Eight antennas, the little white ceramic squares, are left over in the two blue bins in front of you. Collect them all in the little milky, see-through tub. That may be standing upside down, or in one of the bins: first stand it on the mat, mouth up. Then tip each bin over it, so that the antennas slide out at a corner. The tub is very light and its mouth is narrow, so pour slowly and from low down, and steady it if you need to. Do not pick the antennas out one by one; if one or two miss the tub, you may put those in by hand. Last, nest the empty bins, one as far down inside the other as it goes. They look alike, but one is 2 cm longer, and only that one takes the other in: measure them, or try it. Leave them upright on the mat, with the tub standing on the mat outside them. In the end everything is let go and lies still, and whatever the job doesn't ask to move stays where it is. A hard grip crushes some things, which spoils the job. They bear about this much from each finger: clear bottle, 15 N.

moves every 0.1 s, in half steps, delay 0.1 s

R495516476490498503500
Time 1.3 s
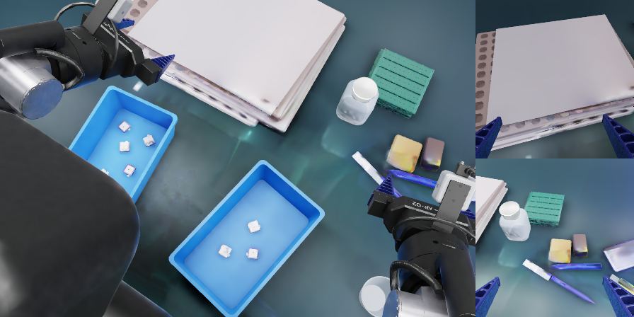C571 R573677302524557579595501470104e536650188 L460680372555558560574501432104e391676289

R491532454476498505500
R491546432466496508495
R486552421462496509495
R488560407457496509493
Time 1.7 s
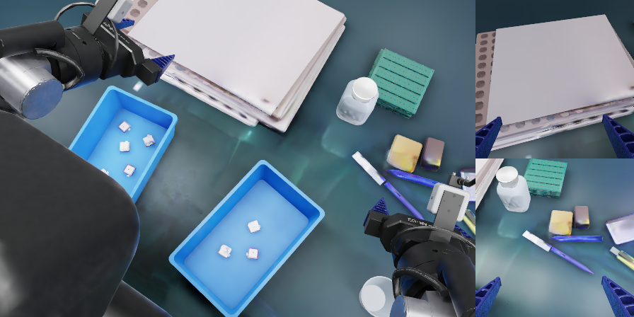C571 R571684291519572567596501472101e538645186 L460680372555558560574501432104e391676289

R483566403454494512500
R486568404453496510494
R485568409456496511500
R487566425463496510500
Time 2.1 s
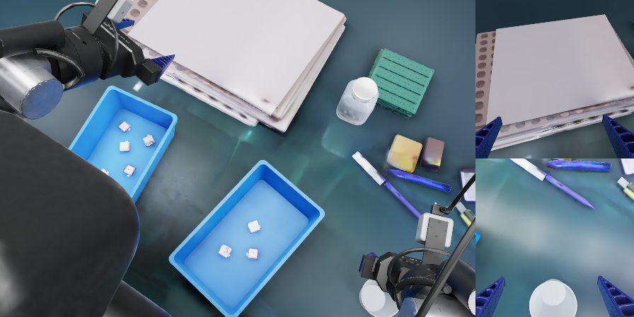C571 R567698271511591540597500476093e542638185 L460680372555558560574501432104e391676289

R490564433469496508500
R494554455479498506500
R497544472485498504500
R496524488494498502500
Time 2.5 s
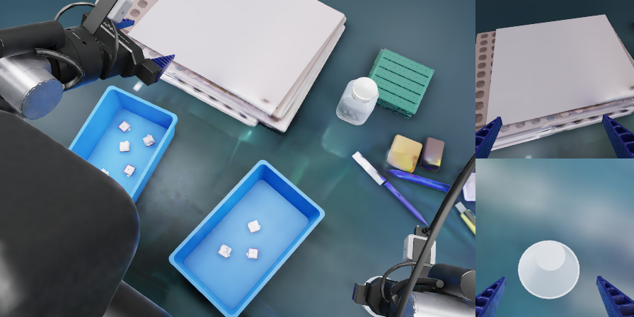C571 R565710259505597522598500478092e544637186 L460680372555558560574501432104e391676289

R498508497
hold
hold
hold
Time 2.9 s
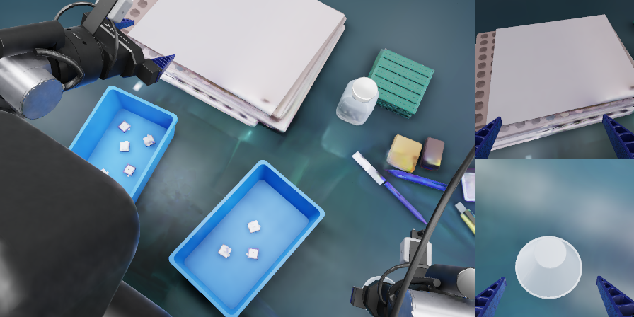C571 R565712258504598520598500478092e544638186 L460680372555558560574501432104e391676289

R498504501
R498510501
R497512500
R496512498
R496512498
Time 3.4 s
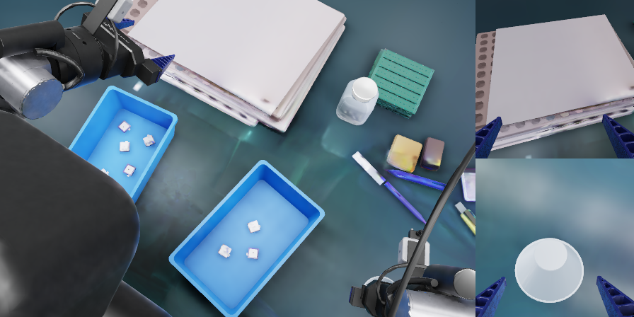C571 R565714259504598521598500479092e543638186 L460680372555558560574501432104e391676289

R496512498
R497512500
R498514501
R500512503
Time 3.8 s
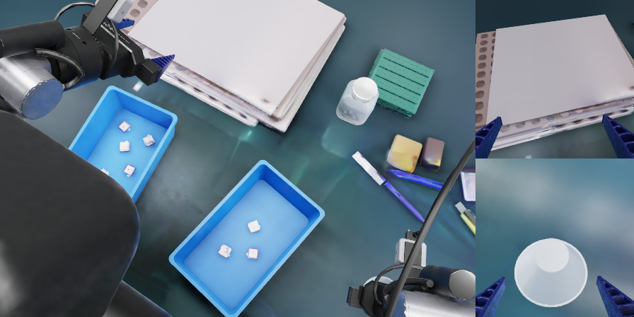C571 R564716258504598521598500478092e543639187 L460680372555558560574501432104e391676289

R501510504
R501512504
R500510503
R500510503500500500495
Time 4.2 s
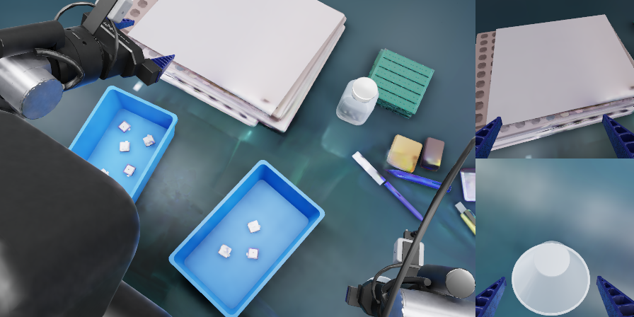C571 R564718259504598520598500478092e542641187 L460680372555558560574501432104e391676289

R502512503500500500495
R500510503500500500495
R500504503500500500495
R500502503500500500495
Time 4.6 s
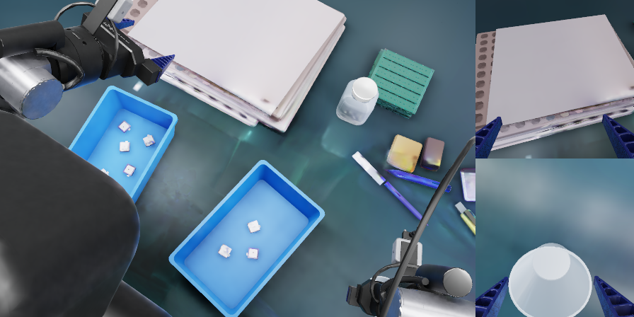C571 R564720259504598520598500479084e542642188 L460680372555558560574501432104e391676289

R501502502500500500495
R500500500500500500495
R498500501500500500495
R500500500500500500495
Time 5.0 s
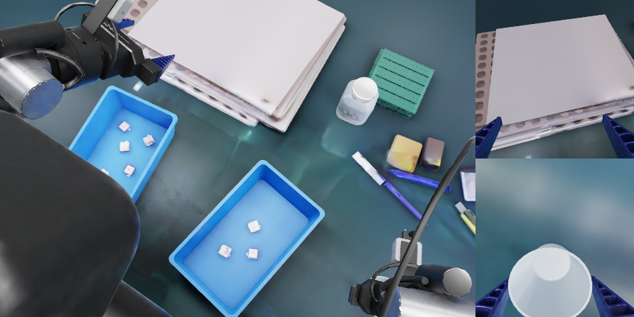C571 R564720259504598520598500478078e542642188 L460680372555558560574501432104e391676289

R500500500500500500495
R500500500500500500495
R500500500500500500495
R500500500500500500495
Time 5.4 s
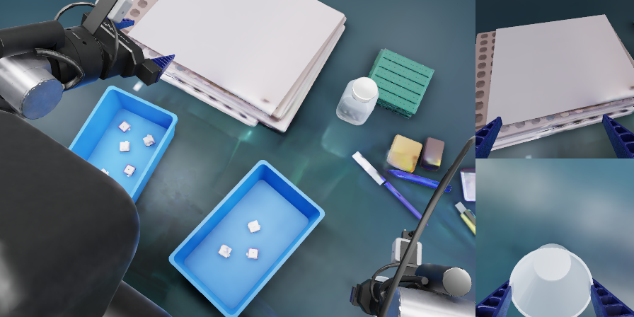C571 R564720259504598520598500478072e542642188 L460680372555558560574501432104e391676289

R493480508500500500495
R486458515500500500508
R475436531 L478506487489498506495e465490531
R463426540500496500500 L455512473477494512495e453482550
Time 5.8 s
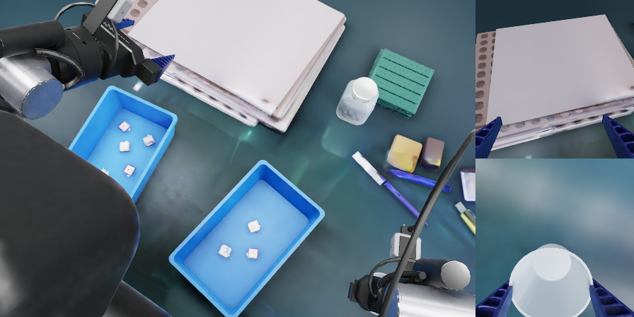C571 R562715261504598520597501478072e544641190 L459681371554560559574500433103e391675291

R446424558502494499500 L435512463472492519495
R437428567 L426514458464490519495
R423442577502492499500e537486583 L415514453458488521495e431452579
R420452580502492499500e534482597 L410516452458488524495e366402605
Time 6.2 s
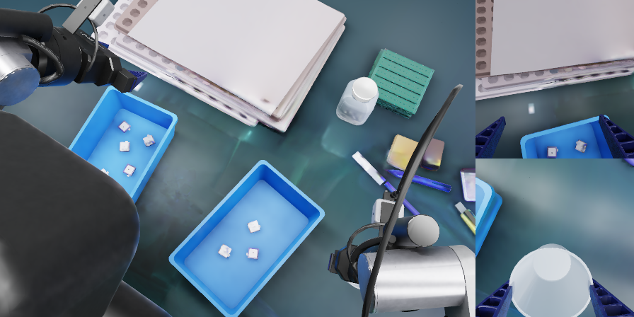C571 R548699276503598521598501480072e549640203 L444685360540582541579491440095e380667303

R418468581499492498500 L398522454457490529495
R412478586500492500500 L399526448454490529495
R410486587500492500500e495500621 L404524452456488525495e429414533
R412490586500494500500e490488620 L408522454460488523495
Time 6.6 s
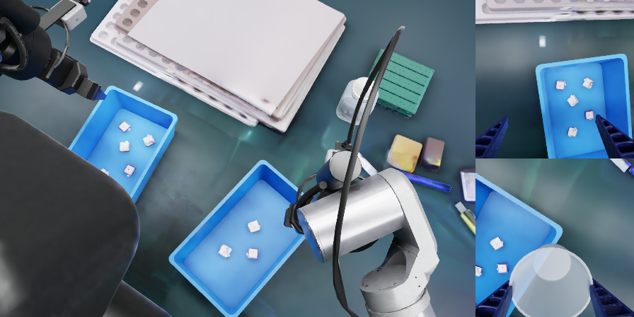C571 R530694293503598521599501484072e550641226 L424690349521597513585489449088e360650317

R413496587499494498500 L427518462467490519495
R413498587499494498500 L443514470473490518495e472454509
R413502584500494500500e458484608 L468510484484494509495e477458510
R415506583e457472599 L489504496497498502495
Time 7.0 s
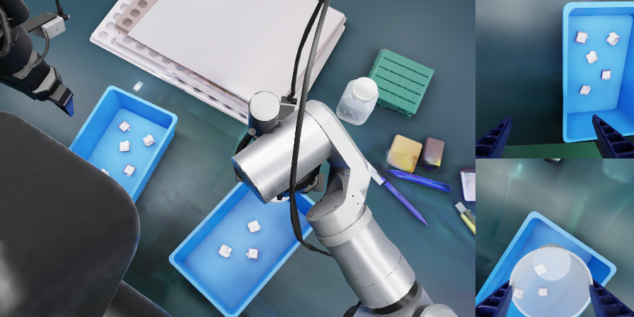C571 R513693309502598521599501487072e544641247 L413692343510599496589489456082e353640320

R421520579499496498500 L499502498500500500495
R425534576499494498500 L499500498500500500495e486464508
R438556561 L499500498500500500495e481452512
R450572550e452498543 L494502499500500503495
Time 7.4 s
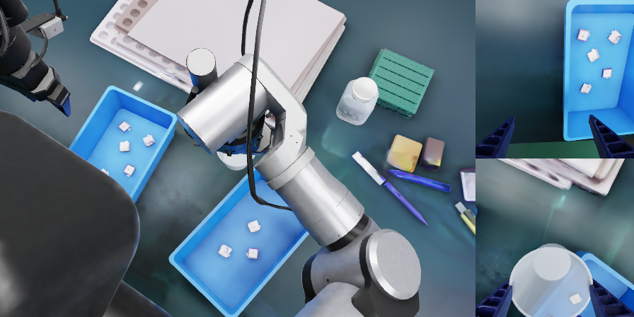C571 R496698325501598521600501491072e533639264 L412693343510599496589489456076e351635320

R468578531499498498500e466502525 L500502497498500501495
R484576522 L501500502500500500495e487454510
R490566507 L501500502500500500495e482440513
R496556498 L494500499498500501495
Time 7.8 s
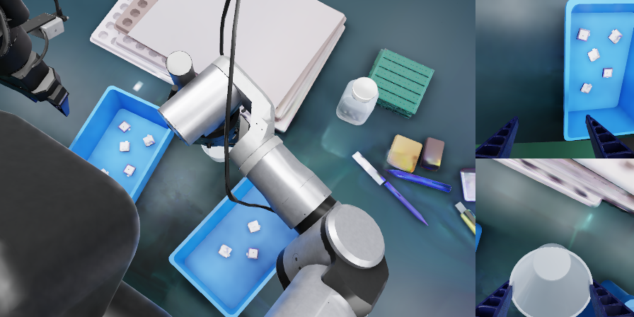C571 R489715332502598522600500492072e525641269 L412693343509599496589490456068e349630322

R502536499 L499500498499500498495
R502524496 L500500500500500500495e490456507
R502512499 L503500500500500500495e493456510
R500506497 L500500500500500500495
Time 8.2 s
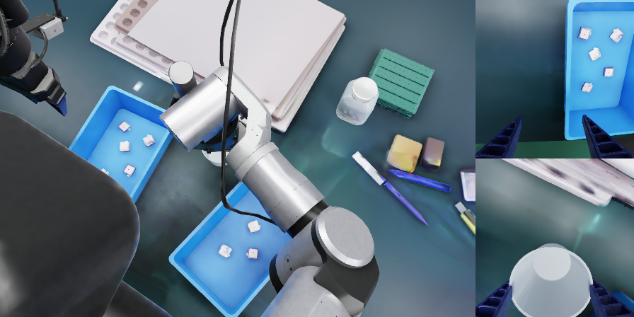C571 R489720332502598521600500492072e524643269 L412693343510599495589489456062e348625323

L502500499499500498495
L500500500500500500495
L498500501500498500495
L500500500500500500495
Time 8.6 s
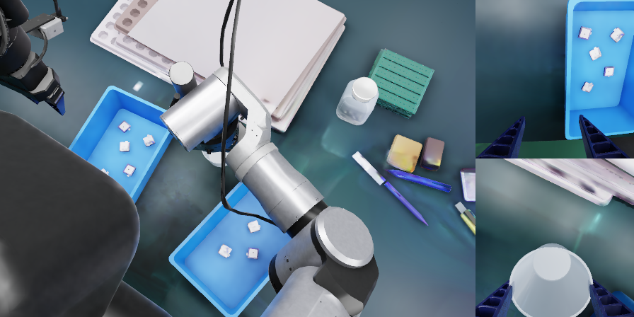C571 R489720332502598521600500492072e523643269 L412693343510599495589489456056e348624323

L500500500500500500495
L500500500500500500495
L500500500500500500495
hold
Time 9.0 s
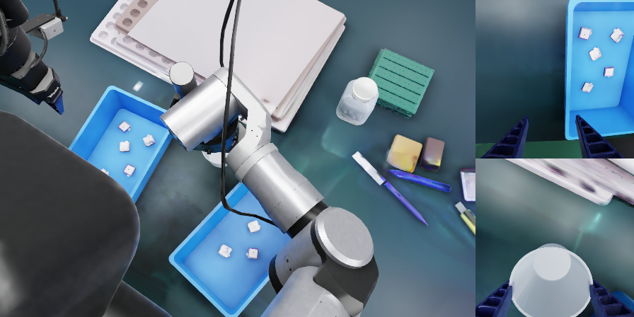C571 R489720332502598521600500492072e523643269 L412693343510599495589489456048e348623323

hold
hold
hold
R500500500500500500518
R500498500500500500518
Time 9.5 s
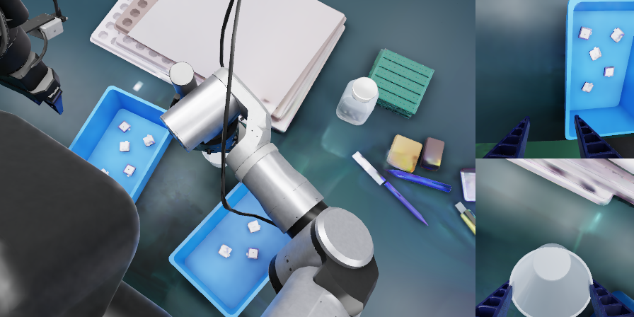C571 R489720332502598521600500492079e524643268 L412693343510599495589489456047e348623323

R500488497500500500510
R499476496
R504460485498504501500
R508450477498506501500
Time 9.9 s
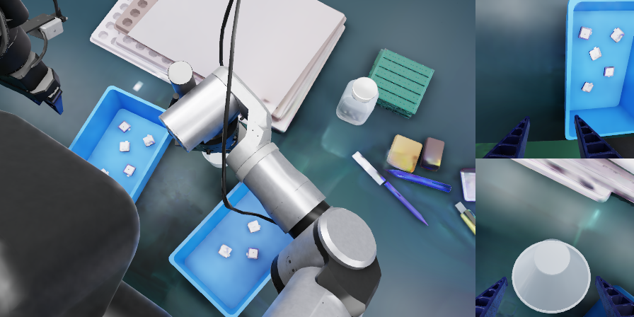C571 R489716330502598520600500491089e526642267 L412693343510599495589489456047e348623323

R521444457500512503495
R529444439498516507495
R542454416494524509495e572478446
R548460404494530509495e578472434
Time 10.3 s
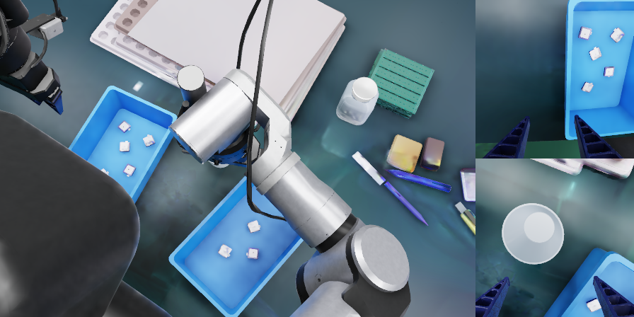C571 R494707320500598517598503480084e534640262 L412693343510599495589489456047e348623323

R555464397493530508495
R552466396494530509495
R554466395494530509495
R553466393492530509495e561448395
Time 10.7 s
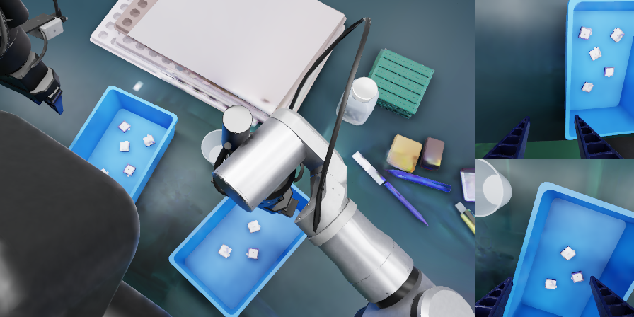C571 R506700298497599512590508458077e549635244 L412693343510599495589489456047e348623323

R552468399493530508495e553434393
R554468405495530506495
R542474419496524508495
R535478437496520505495
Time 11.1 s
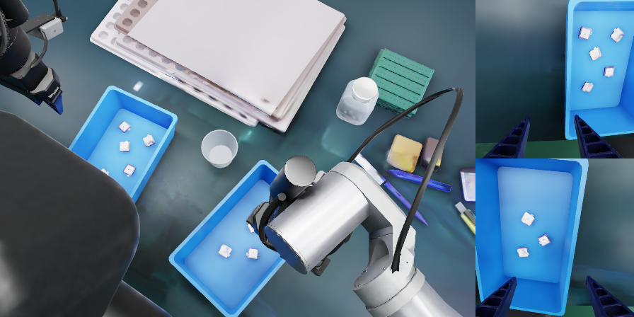C571 R516693277493599508578510439070e558624223 L412693343510599495589489456047e348623323

R518488467497510502495
R504496492500502500495
R498500501501500502495
R500500500500500500495
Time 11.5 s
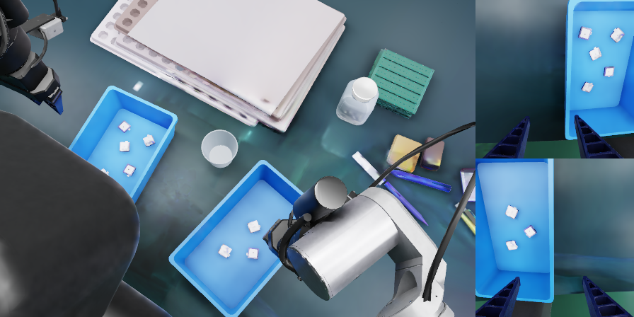C571 R520691271492599507574511434063e559619214 L412693343510599495589489456047e348623323

R500498500500500500495
R500498500500500500495
R500498500500500500495
R500500500500500500495
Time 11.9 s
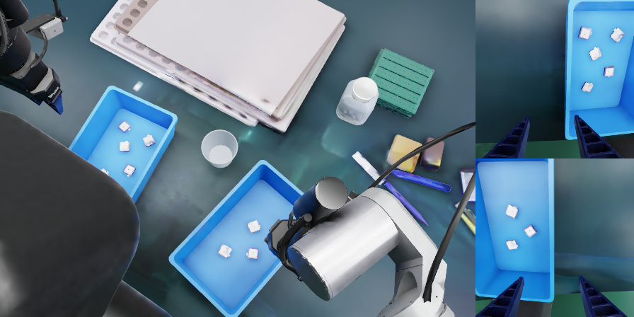C571 R520691271492599507574511434056e559619214 L412693343510599495589489456047e348623323

R501500502500500500495
R500500500500500500495
R500500500500500500495
R500500500500500500495
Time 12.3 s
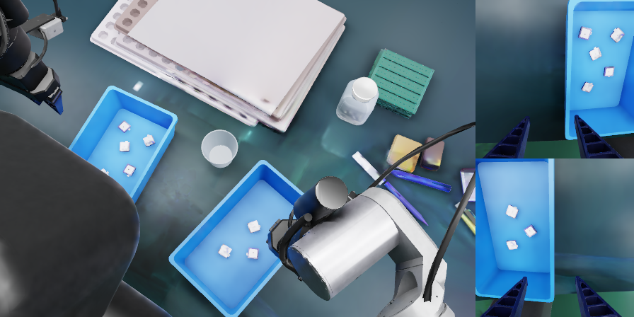C571 R520691271492599507574511433049e559619214 L412693343510599495589489456047e348623323

hold
hold
hold
hold
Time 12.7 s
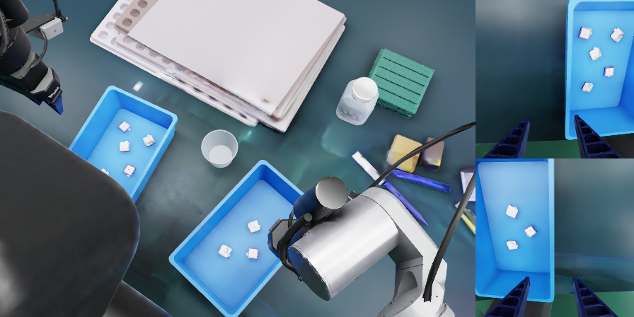C571 R520691271492599507574511433045e559620214 L412693343510599495589489456047e348623323

R498522501
R495542504
R490564500
R490574503
R490568500
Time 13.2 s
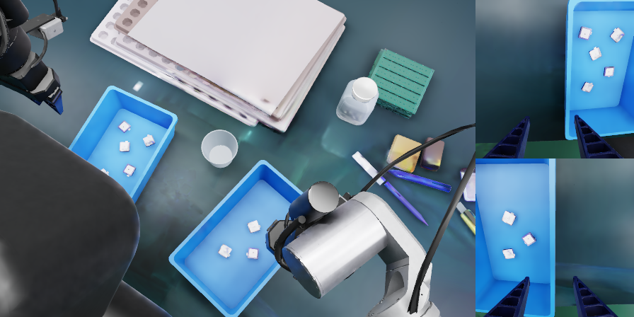C571 R519700273492599508574511434045e558624215 L412693343510599495589489456047e348623323

R492558499
R493534498
R495512496
hold
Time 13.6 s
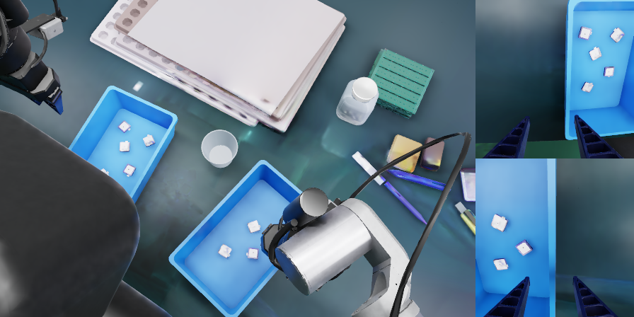C571 R518710273492599507574511434045e556630215 L412693343510599495589489456047e348623323

hold
R497506500
R497512500
R499512498
R499512498
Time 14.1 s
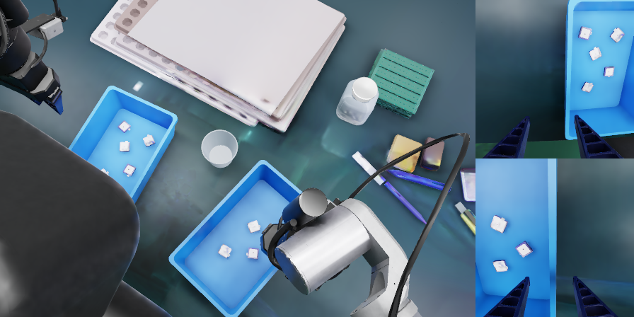C571 R518711273492599507574511434045e556631216 L412693343510599495589489456047e348623323

R497512500
R496512498
R497512500
R499514498
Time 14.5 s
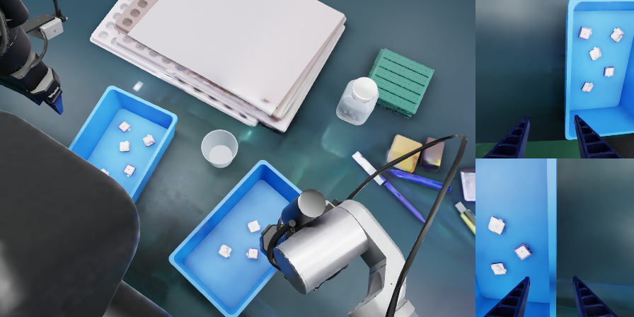C571 R518713273492599507574511434045e556632216 L412693343510599495589489456047e348623323

R499512498
R497512500500500500490
R497512500500500500490
R498512497498500501494
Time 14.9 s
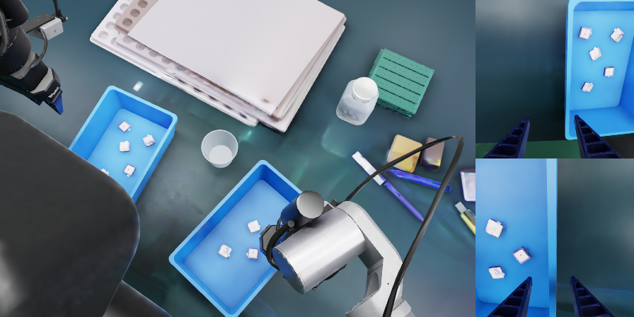C571 R518715274492599508574511434038e555633216 L412693343510599495589489456047e348623323

R499512498500500500488
R497514500500502500489
R496512498498502501494
R499506498498500501475
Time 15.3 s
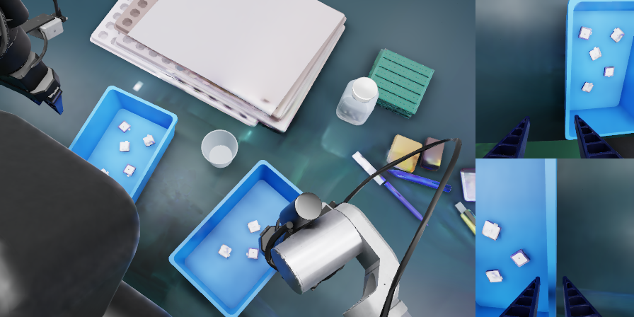C571 R518717274492599507573511433024e555634216 L412693343510599495589489456047e348623323

R499502498500500500476
R497502500500500500490
hold
hold
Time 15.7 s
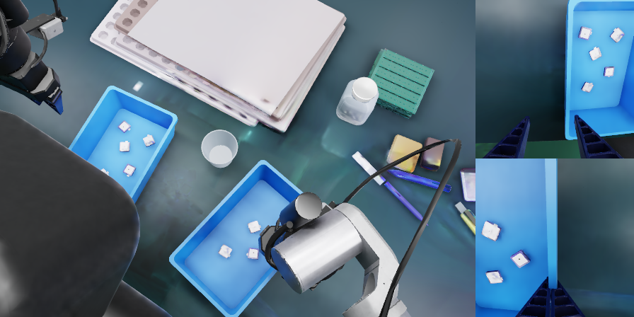C571 R517718274492599507574511433004e555634216 L412693343510599495589489456047e348623323

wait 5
R499480498
R499458498
R500438510502494499497
R498430517503488498497
R493426528504474495497
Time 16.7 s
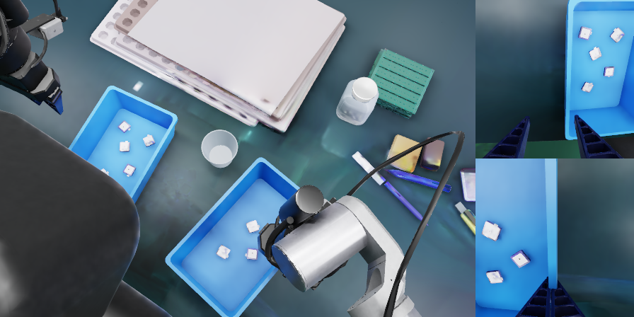C571 R517707274492599506576510436004e556630219 L412693343510599495589489456047e348623323

R489424536504464492497
R481432552507454490497
R478442561509444488497
R475454564509440486497
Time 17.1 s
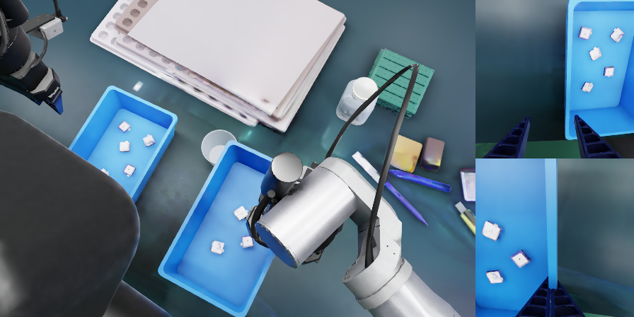C571 R513694283496600507594506465004e556626232 L412693343510599495589489456047e348623323

R478460564510442483497e488462584
R477466562514442482497e488452571
R478468564518444481497
R474468562521446484497
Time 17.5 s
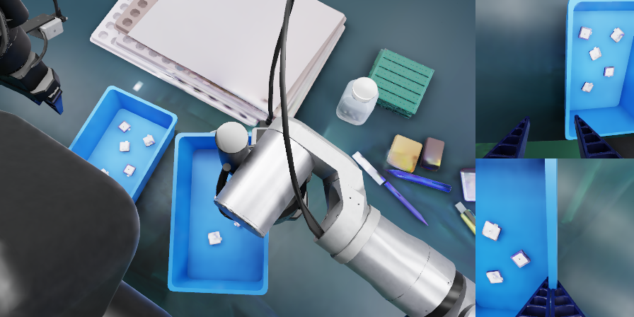C571 R509686296504598517600495507004e554620246 L412693343510599495589489456047e348623323

R473466560524446485497
R473464560526448485497e495462524
R471462559528450487497e500462513
R477460560532454489497
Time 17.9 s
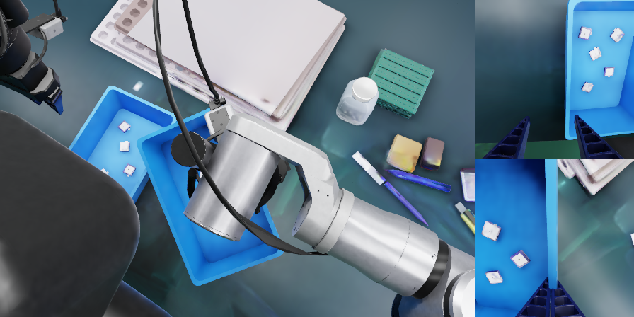C571 R503679309504593537588480542004e552615251 L412693343510599495589489456047e348623323

R474460559532456493497
R475462556534456495497
R475462556536460498497
R475462556536462501497
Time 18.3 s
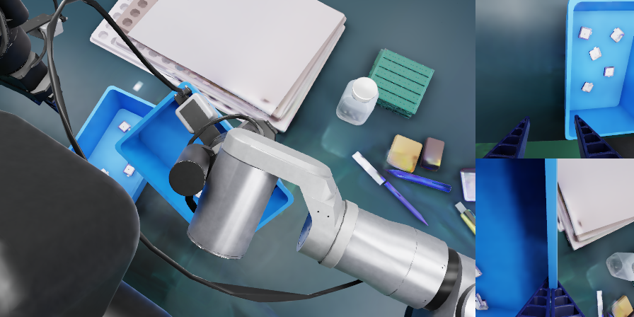C571 R498672321493582556572465560004e554613248 L412693343510599495589489456047e348623323

R475462556535464504497
R476466555538468507497
R479470556539470509497
R481478554538474511497
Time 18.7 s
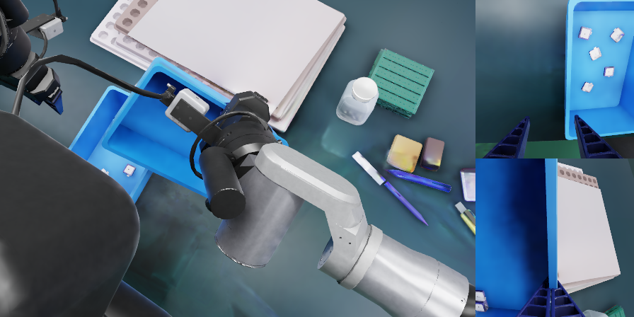C571 R492664333473563573556449565004e557616240 L412693343510599495589489456047e348623323

R482484556538478514497
R482492553535480514497
R483498550534482515497
R485502541525488514497e482558496
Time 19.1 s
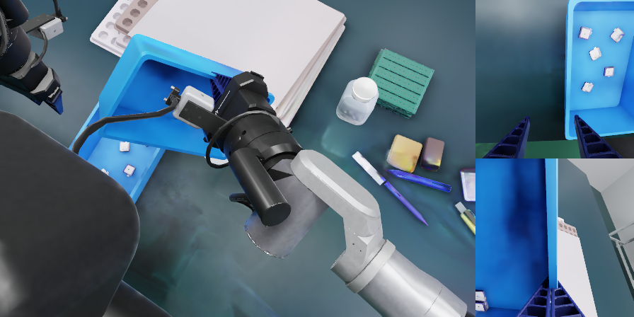C571 R487660344455538581550436558004e556625234 L412693343510599495589489456047e348623323

R491506532520494510497
R496496518512498506497
R501498504
R501494502
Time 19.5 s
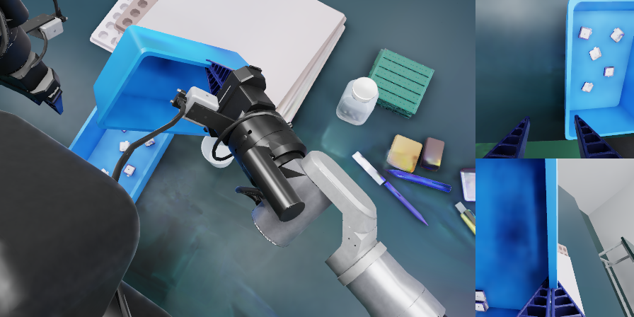C571 R485661349449526582552433553004e554633234 L412693343510599495589489456047e348623323

R498494501
R498494501
R501494502
R498496501
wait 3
R503502490505500504497
R507506482509500506497
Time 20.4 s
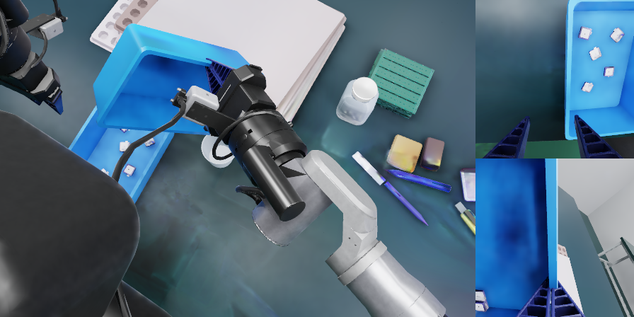C571 R485660349449524583552432552003e553634233 L412693343510599495589489456047e348623323

R510516473510500507497
R515516469513500508497
R516520468514500509497
R520522470514502509497
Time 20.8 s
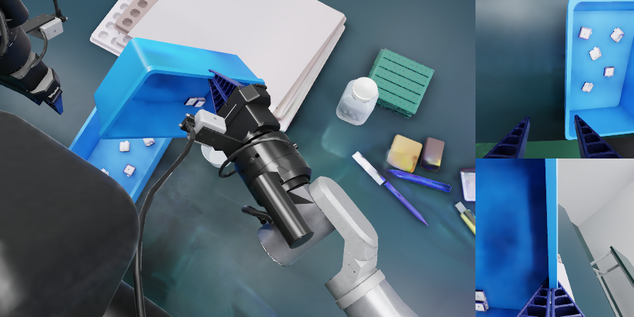C571 R487662343447512584555429544003e551641223 L412693343510599495589489456047e348623323

R517522472512502509497
R514518475512502509497
R513514480510500507497
R510514483508500507497
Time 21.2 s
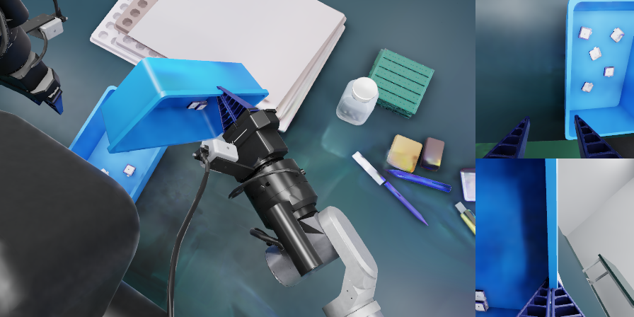C571 R490665339447502585559429538003e548647216 L412693343510599495589489456047e348623323

R509510486506502505497
R508508487506502505497
R508506487507500502497
R508506487505500504497
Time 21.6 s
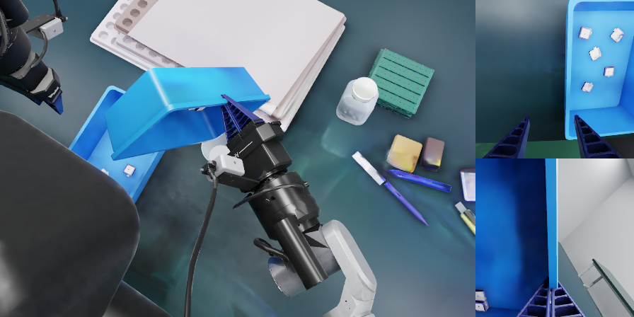C571 R491666336447495585561429534003e545649212 L412693343510599495589489456047e348623323

R508506487506500505497
R506506488506500505497
R507508490505500504497
R508508487505500504497
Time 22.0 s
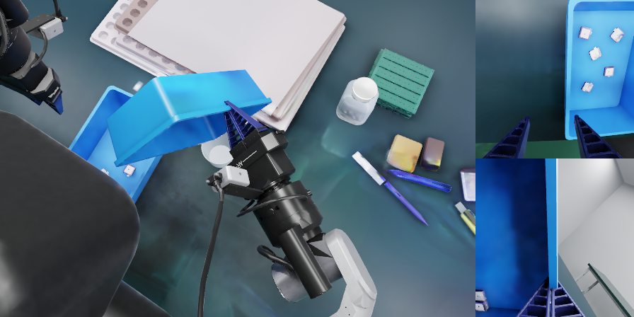C571 R493666333447489584563429530003e544651210 L412693343510599495589489456047e348623323

R508508487505502504497
R506508488506502505497
R506506488506500505497
R508508487505500504497
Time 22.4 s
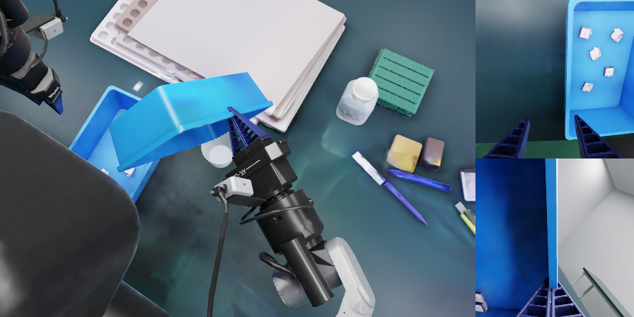C571 R494667331448483584565429526004e542653208 L412693343510599495589489456047e348623323

R506508488505500504497
R506510488506500505497
R506510488506500505497
R505512486505502504497
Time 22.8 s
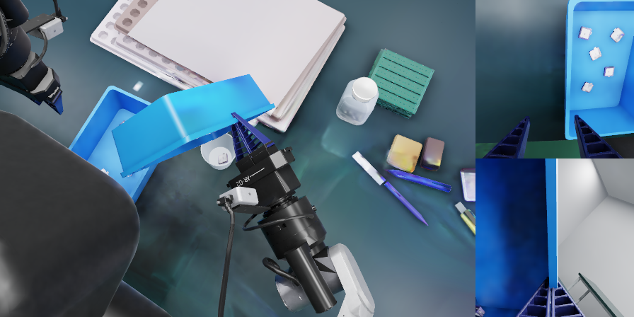C571 R495668329448478583567429523003e541654208 L412693343510599495589489456047e348623323

R505510486505500504497
R506508488505500504497
R506510488505500504497
R505510486506500505497
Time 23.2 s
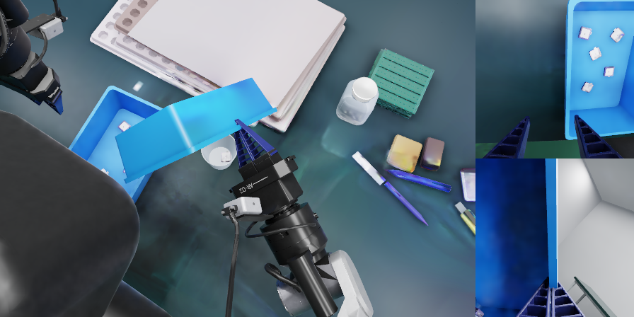C571 R497669326449472581569430519003e539656207 L412693343510599495589489456047e348623323

R506512488505500504497
R504510489505500504497
R501504494
R498502497
